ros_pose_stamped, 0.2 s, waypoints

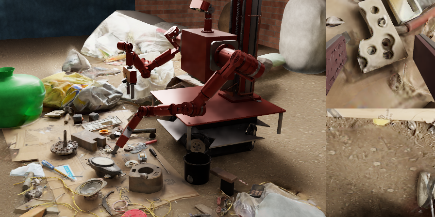R 316 -405 212, 1 3 -100, 0 -100 -3, 94. L 506 -55 21, 42 -37 -83, -52 -85 12, 51. Camera 866 1674 898, -33 -88 -34, -94 35 0
right_pose: {position: {x: 0.3164, y: -0.4055, z: 0.2124}, orientation: {x: -1.000, y: 0.001, z: -0.006, w: 0.013}}
right_gripper: {position: 0.0940}
left_pose: {position: {x: 0.5056, y: -0.0549, z: 0.0207}, orientation: {x: 0.924, y: -0.243, z: 0.262, w: 0.133}}
left_gripper: {position: 0.0506}

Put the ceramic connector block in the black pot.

left_pose: {position: {x: 0.5055, y: -0.0550, z: 0.0207}, orientation: {x: 0.924, y: -0.242, z: 0.262, w: 0.134}}
left_gripper: {position: 0.0509}
